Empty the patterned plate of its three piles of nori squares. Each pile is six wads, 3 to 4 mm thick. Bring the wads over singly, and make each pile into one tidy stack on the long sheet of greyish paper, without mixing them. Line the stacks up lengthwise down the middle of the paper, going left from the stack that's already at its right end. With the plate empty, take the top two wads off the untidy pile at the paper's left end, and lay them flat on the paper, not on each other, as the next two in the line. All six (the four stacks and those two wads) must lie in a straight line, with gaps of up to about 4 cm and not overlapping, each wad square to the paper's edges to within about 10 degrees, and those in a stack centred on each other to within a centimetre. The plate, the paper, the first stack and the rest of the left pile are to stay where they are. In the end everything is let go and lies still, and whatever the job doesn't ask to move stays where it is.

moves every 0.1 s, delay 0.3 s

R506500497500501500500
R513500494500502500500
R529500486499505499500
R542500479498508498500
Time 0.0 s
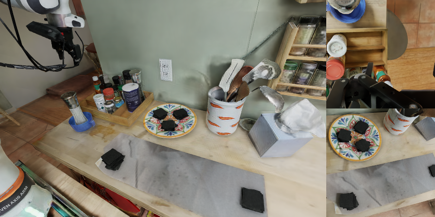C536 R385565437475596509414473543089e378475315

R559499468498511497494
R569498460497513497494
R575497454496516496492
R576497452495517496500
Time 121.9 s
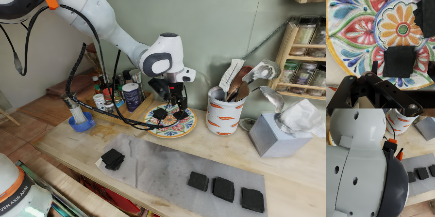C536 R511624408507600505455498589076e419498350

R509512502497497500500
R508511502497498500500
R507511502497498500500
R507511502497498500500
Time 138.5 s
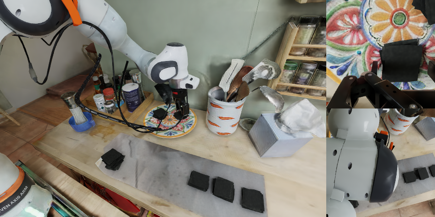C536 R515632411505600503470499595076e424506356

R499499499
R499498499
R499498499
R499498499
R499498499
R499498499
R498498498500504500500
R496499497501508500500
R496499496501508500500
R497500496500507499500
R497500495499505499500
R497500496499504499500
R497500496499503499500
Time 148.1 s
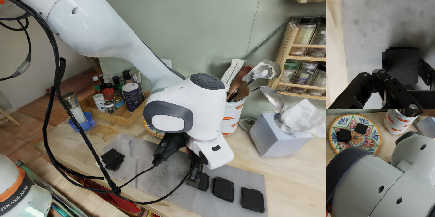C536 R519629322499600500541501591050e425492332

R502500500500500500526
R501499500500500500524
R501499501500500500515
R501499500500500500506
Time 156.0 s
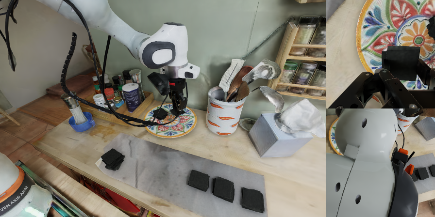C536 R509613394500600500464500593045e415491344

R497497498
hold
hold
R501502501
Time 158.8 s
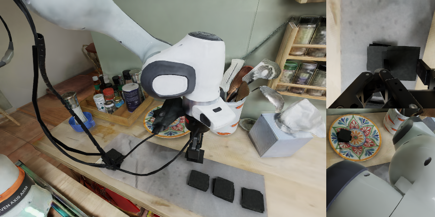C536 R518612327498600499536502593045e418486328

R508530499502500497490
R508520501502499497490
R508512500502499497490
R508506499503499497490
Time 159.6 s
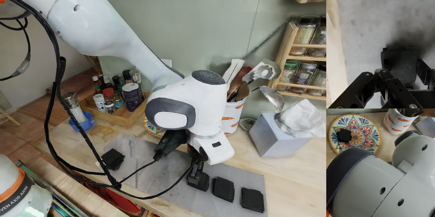C536 R519628322498600498543503590045e425492331

R508500500503499498490
R507499499502499498531
R506500499501499498531
R504500500500499499530
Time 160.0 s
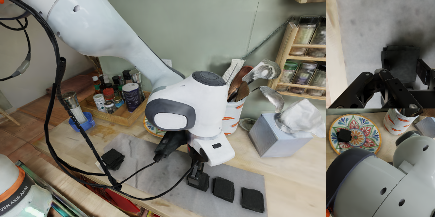C536 R519628322498600499543501590045e426492331

R502501501500500499521
R501501501500500500512
hold
hold
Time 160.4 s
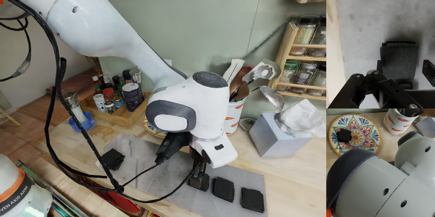C536 R521628322500600500542500591072e426492330

hold
hold
hold
hold
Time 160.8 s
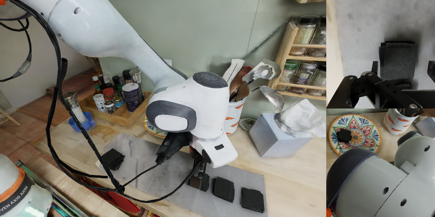C536 R521628322500600500542500591076e426492331

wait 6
R498493501
R498487502
R493479516500497500500
R486473529500495501500
R476473550500488501500
R467475564501483501500
R460482573501477501500
R456487577502472501500
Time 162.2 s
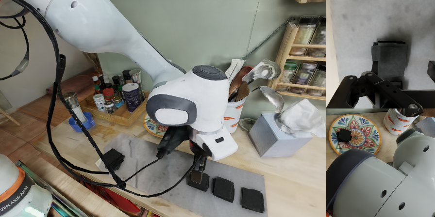C536 R521623329500600502537498593076e423491331

R455491576502467501500
R456493573502464501500
R458495571502462501500
R459496571502462500500
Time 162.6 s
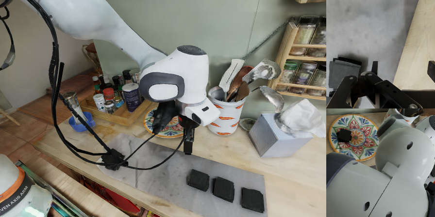C536 R513619355499600505511495599076e417488333

R461497571502463500500
R463498572502464500500
R466500573501468500500
R469504573501471500500
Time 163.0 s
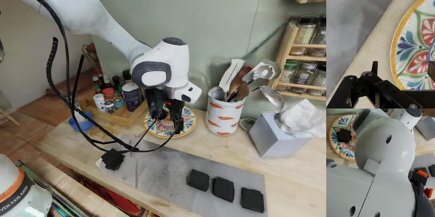C536 R502619379497600508473491596076e413487337

R475510564500478500500
R480516555499483500500
R488520536498490500500
R494521521498495500500
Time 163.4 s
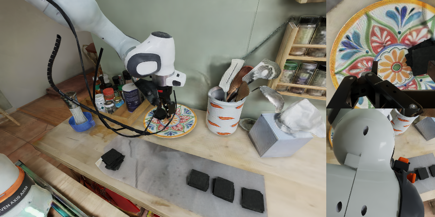C536 R491618403494599511446488583076e412489342

R500517508498497500500
R502513503
R502509502
R502507502
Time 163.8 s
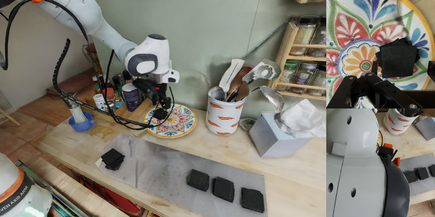C536 R488624412493599509440488579076e414492347

R502505502
R502505502
R502504502
R501504502
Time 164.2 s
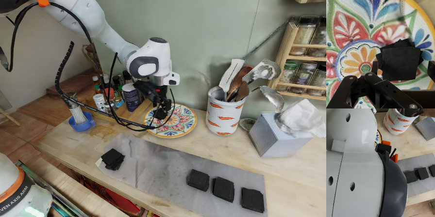C536 R488626412492599508439488578076e415493348

R501504502
R501504502
R501504502
R501504502
R501503502
R500502501
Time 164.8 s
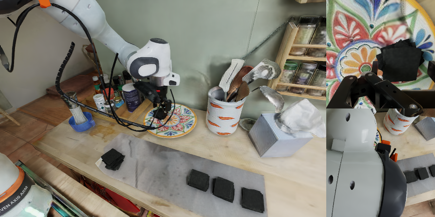C536 R488626412492599508439489578076e415494348

hold
hold
hold
hold
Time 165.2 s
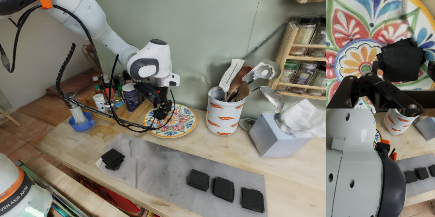C536 R488627413493599509439489578076e415494349

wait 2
R499500500500500500460
R500500499500500500460
R500500499500500500461
R500500499500500500471
R500500499500500500480
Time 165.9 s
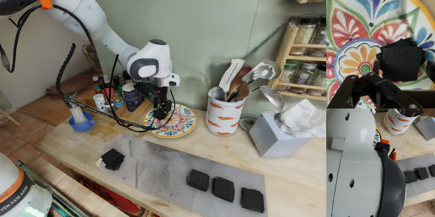C536 R488627413493599509439489578063e415494349

R500500499500500500484
R500498499500500500484
R500495499500500500484
R500490499
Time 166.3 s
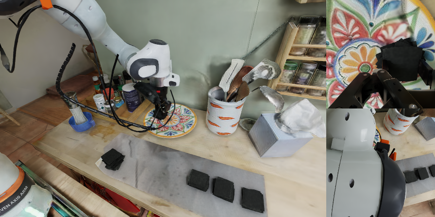C536 R488627413493599509439489578050e415494349

R500484499500501500490
R500474497499505499490
R500466494498510499490
R501457479496518500490
R501451465494523500490
R503455442493528500490
R503462426492530499490
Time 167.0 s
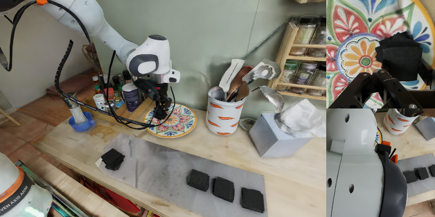C536 R490620413495599510444489582050e413491346

R501474423493530500490
R498483428493529500490
R494490445494524500490
R492493459495519500490
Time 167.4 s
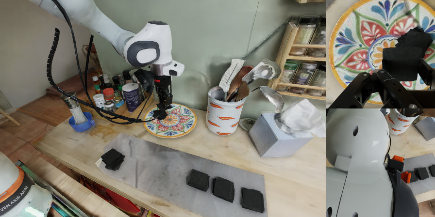C536 R496609397499600505468495595050e408486339

R491495475497512501490
R491496485498507501490
R493496490498504500490
R493496492498503500490
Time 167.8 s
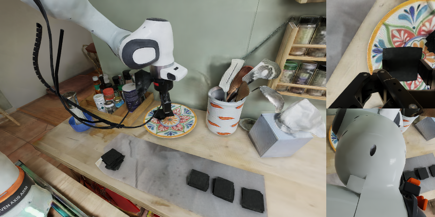C536 R496607384500600502487498599050e406482333

R494496492498503500490
R494496493498503500490
R495496494
R495497495
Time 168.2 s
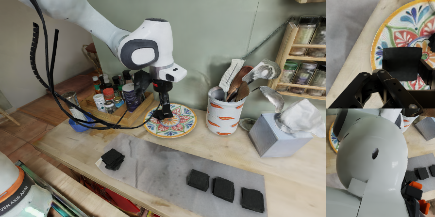C536 R495607383500600502489498599050e405482332

R497498497
R498499499
hold
hold
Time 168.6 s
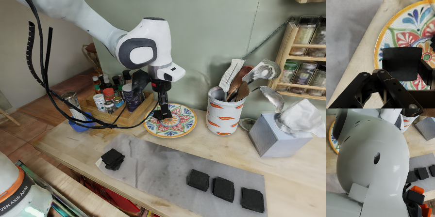C536 R494606382500600500491500600050e404481331

hold
hold
R502501500
R502501500
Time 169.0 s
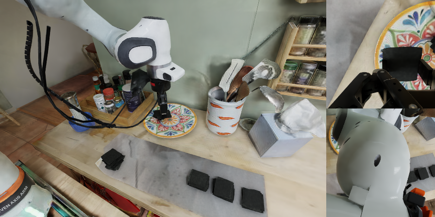C536 R494606381500600500491500600050e404481330

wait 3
R503499494500501500490
R504498487500503500490
R507494471500508500490
R509490457500511500490
R510488439500515500490
R510486426501518500490
R509492418502520500490
R508498416502521500490
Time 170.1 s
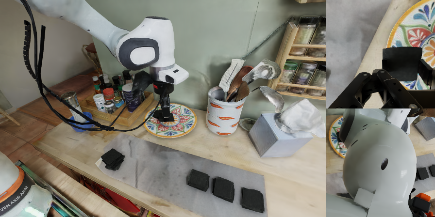C536 R498605371500600499501501600050e403480327

R507517422502521500490
R507533430502521499490
R506552451502518499490
R506566468501517499490
